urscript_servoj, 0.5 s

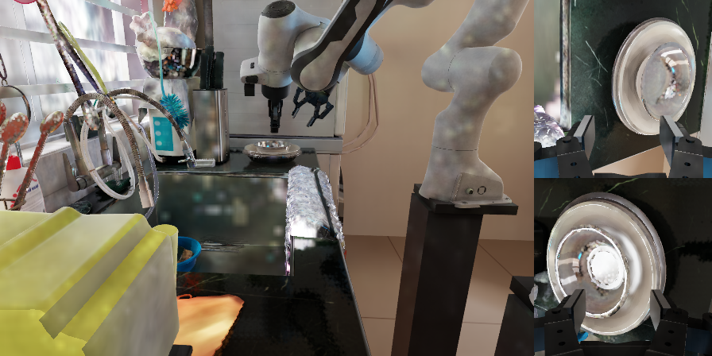R joints -159 24 122 -161 10 170 -10, 401 -478 143, 51 6 -86, -86 -8 -51, 50. L joints -38 24 -8 -109 -51 153 -52, 485 -291 160, 6 -61 -79, 5 -79 61, 50. Camera 432 704 296, 7 -95 -29, -100 -7 0
servoj([-2.7825, 0.4112, 2.1222, -2.8063, 0.1817, 2.9629, -0.1766]) # right
rq_move(106) # right
servoj([-0.6681, 0.4179, -0.1378, -1.8948, -0.8871, 2.6787, -0.8993]) # left
rq_move(106) # left

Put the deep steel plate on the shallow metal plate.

servoj([-2.8391, 0.4150, 2.1760, -2.8390, 0.1426, 2.9701, -0.1270]) # right
servoj([-0.6681, 0.4188, -0.1378, -1.8937, -0.8871, 2.6787, -0.8993]) # left
rq_move(105) # left
